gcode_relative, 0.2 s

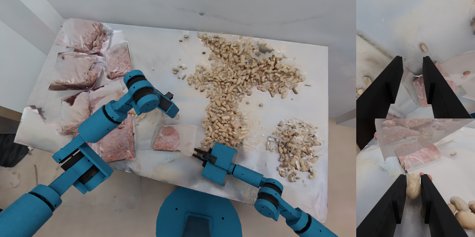R 431 41 36, 29 89 -36, 95 -31 0, 17. L 595 178 94, 11 -9 -99, -50 -87 2, 25. Camera 353 0 751, 29 18 -94, 15 -98 -14

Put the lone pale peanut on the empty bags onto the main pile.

T1 G91 G1 X2.4 Y5.7 Z-1.9 A-6.4 B2.3 C4.7 S15.4
T2 G91 G1 X-5.3 Y47.7 Z-3.5 A1.7 B2.0 C3.3 S24.8
